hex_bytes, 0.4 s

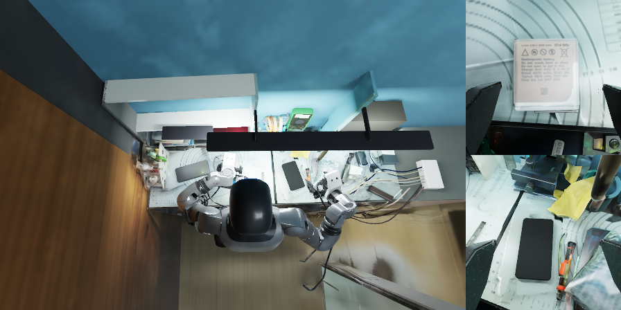R 324 891 181, -33 59 73, 93 6 37, 82. L -18 1046 270, 12 83 55, 99 -4 -16, 82. Camera 1082, -1 96 30, 100 1 0

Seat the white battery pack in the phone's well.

8008008008008008000007F583E8638827E37DA000
